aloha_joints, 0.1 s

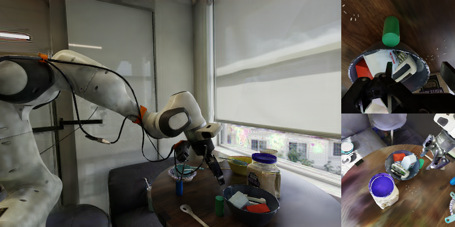R joints -12 -10 5 -131 -13 144 28, 577 -89 115, 38 -17 -91, 43 90 1, 70. Camera 156 -548 397, 44 90 -6, 90 -44 -2
[-0.212, -0.174, 0.090, -2.289, -0.223, 2.508, 0.490, 0.80]

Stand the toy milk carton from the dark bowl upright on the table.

[-0.174, -0.234, -0.051, -2.382, -0.030, 2.645, 0.032, 0.84]
